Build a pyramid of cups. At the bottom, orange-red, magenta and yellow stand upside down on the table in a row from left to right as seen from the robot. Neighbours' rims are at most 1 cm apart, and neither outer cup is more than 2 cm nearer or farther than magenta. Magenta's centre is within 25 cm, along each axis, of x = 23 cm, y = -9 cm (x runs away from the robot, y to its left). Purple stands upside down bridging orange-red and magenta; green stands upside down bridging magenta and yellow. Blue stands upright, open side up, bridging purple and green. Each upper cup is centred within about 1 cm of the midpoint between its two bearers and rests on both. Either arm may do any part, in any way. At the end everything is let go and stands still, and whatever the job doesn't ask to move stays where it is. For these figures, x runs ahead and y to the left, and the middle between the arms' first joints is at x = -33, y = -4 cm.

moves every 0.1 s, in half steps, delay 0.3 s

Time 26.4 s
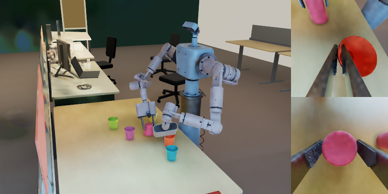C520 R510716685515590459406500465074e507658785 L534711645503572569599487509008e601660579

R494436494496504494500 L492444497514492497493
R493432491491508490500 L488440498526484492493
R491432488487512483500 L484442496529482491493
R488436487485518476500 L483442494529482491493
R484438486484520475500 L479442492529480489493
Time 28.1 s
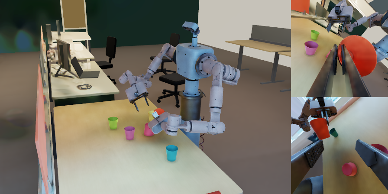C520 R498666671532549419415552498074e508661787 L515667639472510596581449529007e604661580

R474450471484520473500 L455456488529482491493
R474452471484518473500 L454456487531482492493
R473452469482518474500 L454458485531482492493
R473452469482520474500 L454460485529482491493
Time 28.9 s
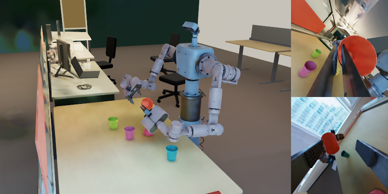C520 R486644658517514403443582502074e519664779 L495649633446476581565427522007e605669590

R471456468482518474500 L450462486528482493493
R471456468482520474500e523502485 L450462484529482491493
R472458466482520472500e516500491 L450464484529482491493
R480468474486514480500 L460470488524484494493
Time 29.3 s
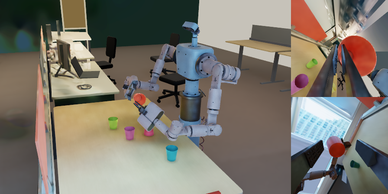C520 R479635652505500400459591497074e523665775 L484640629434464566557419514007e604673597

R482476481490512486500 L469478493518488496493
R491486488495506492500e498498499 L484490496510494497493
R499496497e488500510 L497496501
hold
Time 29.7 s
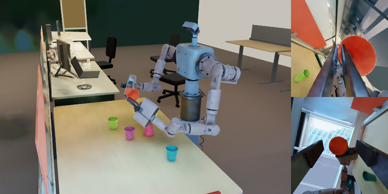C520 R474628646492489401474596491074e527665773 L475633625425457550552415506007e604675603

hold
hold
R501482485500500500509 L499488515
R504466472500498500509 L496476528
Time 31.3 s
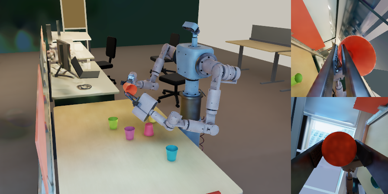C520 R475621639493489401475596491063e521661771 L473628631424457549551414504007e603676605

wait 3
R499498502 L500498500500500500537
R499498504 L501498498500500500537
R495490513 L505490487500502500517
R492484523e464500536 L508482477
R487480529e455500543 L511480470
R486480533 L514478469
R491488520 L508486479
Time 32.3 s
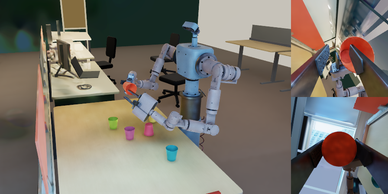C520 R474619642493488401476597490063e519661773 L474627629424458550551414505043e604676604

R498498506 L502496494
hold
hold
hold
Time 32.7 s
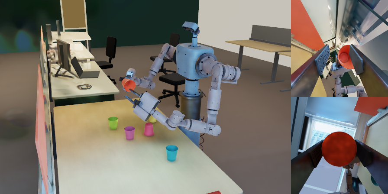C520 R472617646492488401476596490063e514661778 L476624625424458550551414505043e605674600

L507500475e503498497
L524502423e507492486
L539498387e510488478
L537496405e509490482
L516496457e503496491
L503498491
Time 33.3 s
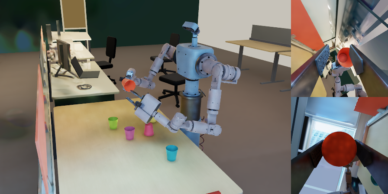C520 R473617646492488401475596490063e514661778 L480625612425457550551414504043e606673598

hold
hold
hold
R519512490504496506490e499498497
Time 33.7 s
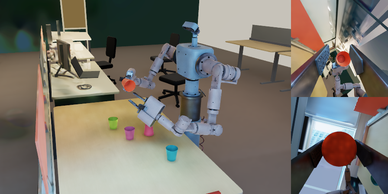C520 R473617646492488401475596490063e514660778 L483624606424457550552414505043e606672597

R568542465517486519490e495490492
R630588441533472538490e491482484
R673636440545460557490e487472478
R686680461556450569490e482466474
R671716498563446578490e481460472
R630734541565446583490e481458472
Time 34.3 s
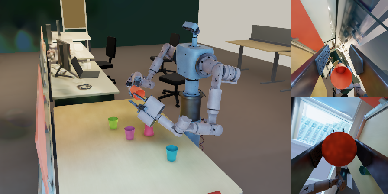C520 R497635636511511401450587504063e512657776 L483624606424457550552414505043e606672597

R571728579564448583490e482458474
R514700601559452577490e483460477
R471656602553462566490e484464479
R454604585540472553490e489470483
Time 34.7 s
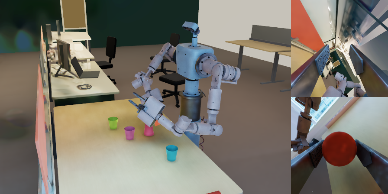C520 R525684644523566429408538506063e509650770 L483624606424457550552414505043e606672597

R464554553524484532490e493482491
R484518520509494512490e497492497
R497502503
hold
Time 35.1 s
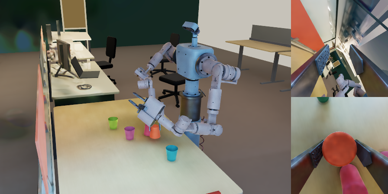C520 R518709662505590456400501491063e506644767 L483624606424457550552414505043e606672597

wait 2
R499504504
R495508507
R495510509499500497490
R497508509
R497508509
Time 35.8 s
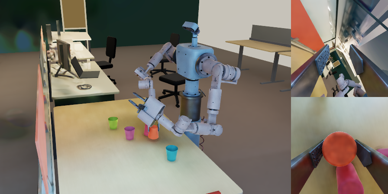C520 R517710662504590457400499490063e506644768 L483624606424457550552414505043e606672597

R498506506
R498506506
R498506506
R499504504
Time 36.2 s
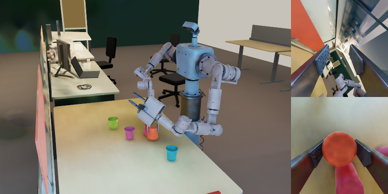C520 R516711664505590456400500490063e505645770 L483624606424457550552414505043e606672597

R499504502
R500506500
R500506500
R500506500
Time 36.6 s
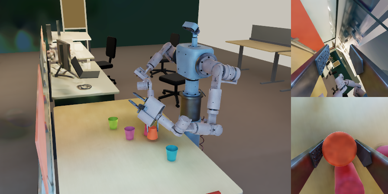C520 R516712665505590456400500490063e505645771 L483624606424457550552414505043e606672597

R502504501
R501504503
R499506502
R500506500
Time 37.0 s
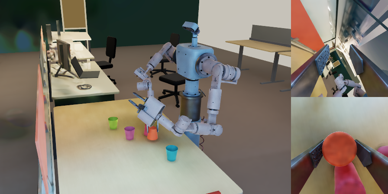C520 R516713665505590456401500490063e505646771 L483624606424457550552414505043e606672597

R500504500e492496504
R500504500e492496505
R497504501
R499506502
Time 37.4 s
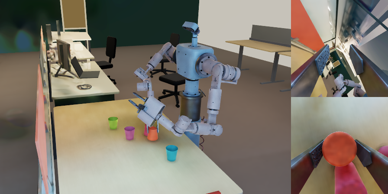C520 R516714665505590456401501490063e505646771 L483624606424457550552414505043e606672597

R500506500
R500502500
hold
hold
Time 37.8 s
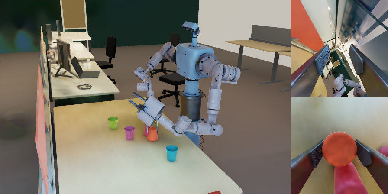C520 R516715665505590456401500490063e504646771 L483624606424457550552414505043e606672597

hold
R502500501498500499514
R502500501498500499510
hold
hold
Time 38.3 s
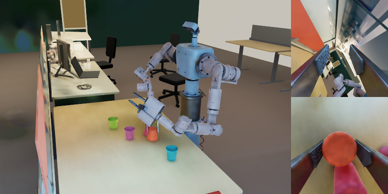C520 R516715665505589456401500490070e504646771 L483624606424457550552414505043e606672597

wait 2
R499480502
R499458502
R498436510
R499420521
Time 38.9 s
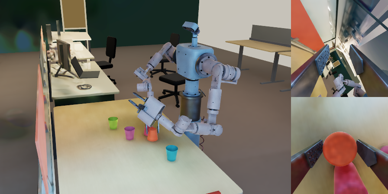C520 R516714665505589456401501490074e503645772 L483624606424457550552414505043e606672597

R498420535
R496424545
R496446545
R496464541
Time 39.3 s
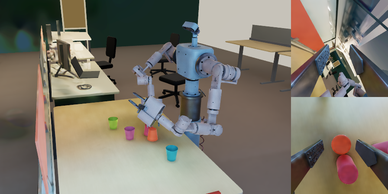C520 R517699670505589455401501490074e499641774 L483624606424457550552414505043e606672597

R498484523
R498496506
hold
hold
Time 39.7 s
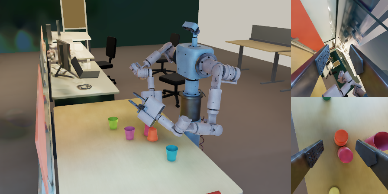C520 R516691678505589455401500490074e494639778 L483624606424457550552414505043e606672597

R492510533506496500500e492504516
R477536617522486499500e477516564
R464558710536476496500e464524617
R466560764541470494500e463524648
R478542754539472493500e474516642
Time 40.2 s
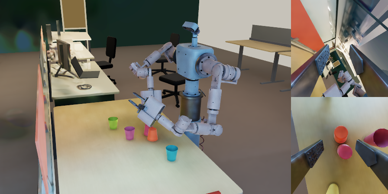C520 R514694688507592462401501484074e491640786 L483624606424457550552414505043e606672597

R490522675528482493500e489508596
R496508571510494497500e496502541
R497502514
hold
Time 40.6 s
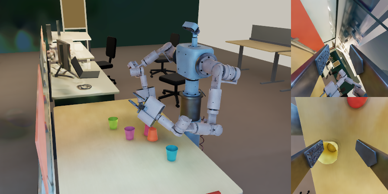C520 R510703736517598490407512466074e486643807 L483624606424457550552414505043e606672597

hold
hold
hold
R504508499500500500471
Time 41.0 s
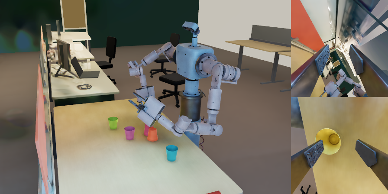C520 R509703738517598490407512466074e486643811 L483624606424457550552414505043e606672597

R508516496500500500471
R508518496500500500489
R507512498
R503512499
R500514500e496494501
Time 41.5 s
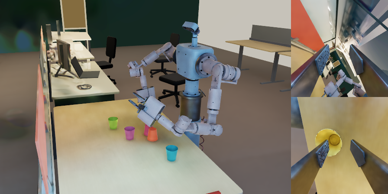C520 R511705737517598490407513466047e486644812 L483624606424457550552414505043e606672597

R500514500e495492502
R500510500
R500510500
R500510500
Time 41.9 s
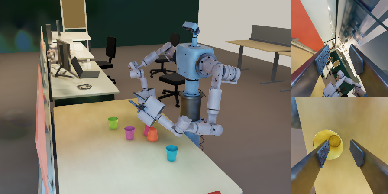C520 R511708737517598490407513466046e487645812 L483624606424457550552414505043e606672597

R499510502
R499508502
R500508500
R500508500e494490500
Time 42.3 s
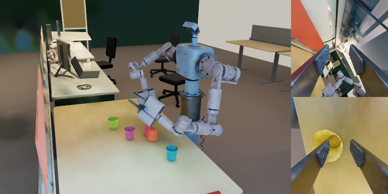C520 R511710737517598490407513466046e487645812 L483624606424457550552414505043e606672597

R500506500e492488499
R497504501
R500504500
R500504500
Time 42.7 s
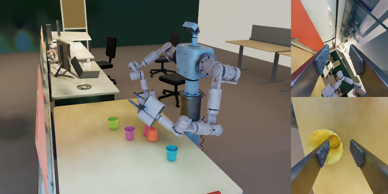C520 R511711737517598490407512466046e486645813 L483624606424457550552414505043e606672597

R500506500
R500506500
R500504500
R500504500
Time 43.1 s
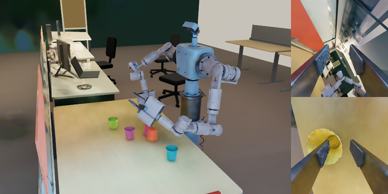C520 R511712737517598490407513466046e486644813 L483624606424457550552414505043e606672597

R500506500e494490498
R500506500e494490498
R497504501
hold
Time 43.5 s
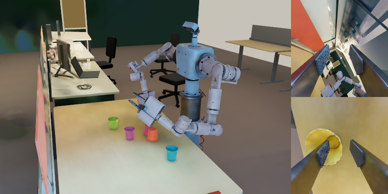C520 R512713737517598490407513466046e486644813 L483624606424457550552414505043e606672597

hold
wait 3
R500500500500500500460
R500500500500500500460
R500500500500500500481
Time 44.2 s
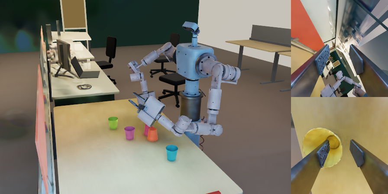C520 R511714737517598490407512466046e486644813 L483624606424457550552414505043e606672597

R498500499500500500495
hold
hold
hold
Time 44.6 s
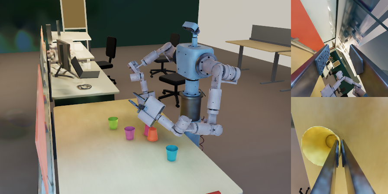C520 R511714737517598490407513466004e486643813 L483624606424457550552414505043e606672597

R501476498
R499452497499500497497
R495436490490508488497
R492430486482514479497
R487430484479516475497
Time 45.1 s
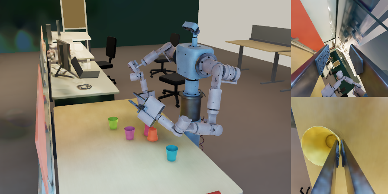C520 R511709737518598490407513466004e485642815 L483624606424457550552414505043e606672597

R484430479479518475497
R481432476481518476497
R482434474481516476497e496488535
R479434471479516475497e498490529
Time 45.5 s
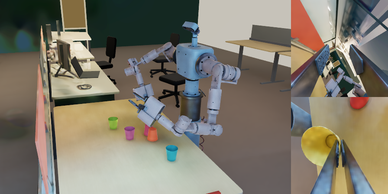C520 R510694733532591473407525474004e483639821 L483624606424457550552414505043e606672597

R476436468479516475497
R474438465480518478497
R475440463481518476497
R474442461479516475497
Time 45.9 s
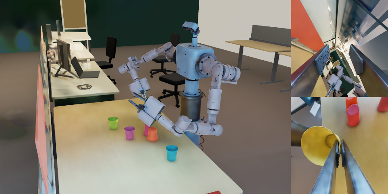C520 R506680727544578456410539479004e483638827 L483624606424457550552414505043e606672597

R472444460479516475497
R473446458479516475497
R473444456479516475497
R471446456479516475497
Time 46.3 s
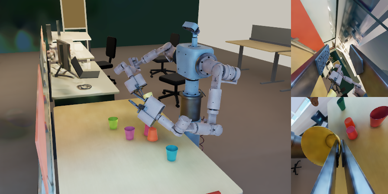C520 R500667719550562440416552483004e484641828 L483624606424457550552414505043e606672597

R470448455479516475497
R470450453479516475497
R470450453479516475497
R470452453479516475497
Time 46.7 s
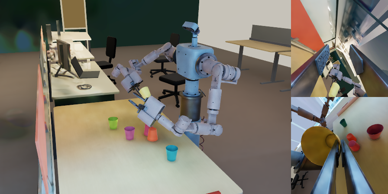C520 R494656709551542425424564484004e487645826 L483624606424457550552414505043e606672597

R470452453479514475497
R469454450479514475497
R467454450479516475497
R467454450480516474497
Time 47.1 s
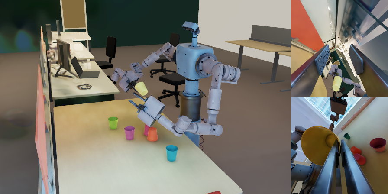C520 R487645699548521415435574482004e490650820 L483624606424457550552414505043e606672597

R468454448480516474497
R468456448479516475497
R467456450479516475497
R475464459483512481497
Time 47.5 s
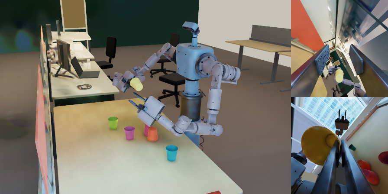C520 R480635688539499408447581477004e495656812 L483624606424457550552414505043e606672597

R482472468488508485497
R489486483493504491497
R498496495
hold
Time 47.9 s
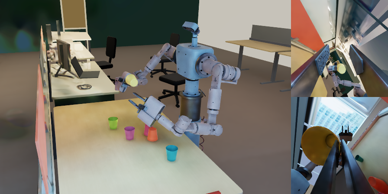C520 R474628679529483406457585471004e499659805 L483624606424457550552414505043e606672597

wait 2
L497500526494502504500e493504508
L489502594478506513500e473508526
L485498669461512526500e452512549
L494486715452516538500e439510563
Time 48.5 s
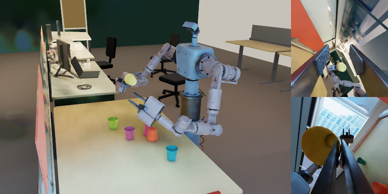C520 R474627679528481406458586470004e500660803 L482624608425457550552415506043e604673599

L505474719452516544500e437506569
L514470684462514541500e444502560
L515474618477508528500e464500540
L506488547491504512500e487500519
